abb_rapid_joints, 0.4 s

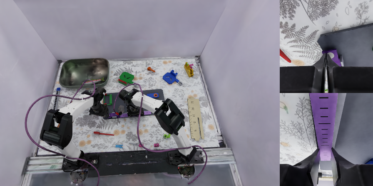R joints 46 125 93 -62 2 -49, 285 -60 20, -1 -7 -100, 100 8 -2, 24. L joints -20 101 64 -54 1 -96, 269 168 33, -3 0 -100, 97 -24 -3, 0. Camera -81 -27 966, 48 -3 -88, -4 -100 1
T_ROB_R: MoveAbsJ [45.7,124.7,93.4,-61.7,1.8,-48.6], vmax, fine, tool0;
T_ROB_R: g_MoveTo 23.6;
T_ROB_L: MoveAbsJ [-20.1,101.2,63.6,-53.9,0.6,-95.7], vmax, fine, tool0;
T_ROB_L: g_MoveTo 0.0;

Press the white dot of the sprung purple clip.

T_ROB_R: MoveAbsJ [45.3,125.0,94.0,-62.4,3.0,-48.4], vmax, fine, tool0;
T_ROB_R: g_MoveTo 0.0;
T_ROB_L: MoveAbsJ [-20.0,101.1,63.1,-52.3,1.0,-95.2], vmax, fine, tool0;
